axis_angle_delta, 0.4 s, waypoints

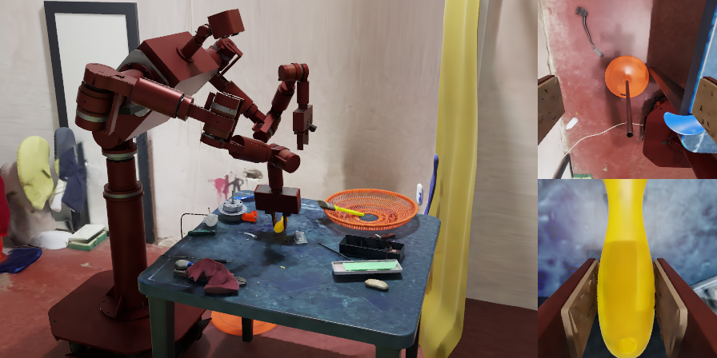R 393 -1 25, -1 28 -96, 100 6 1, 27. L 343 419 180, 2 -1 -100, 4 -100 1, 74. Camera 960 -1679 830, -32 88 -34, 94 34 0

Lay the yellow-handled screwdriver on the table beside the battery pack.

right position: -0.1 0.1 -0.8; rotation: 0.14 0.97 0.20 0.3; gripper: 4.2
left position: 0.0 0.0 0.0; rotation: 0.19 -0.33 0.92 0.1
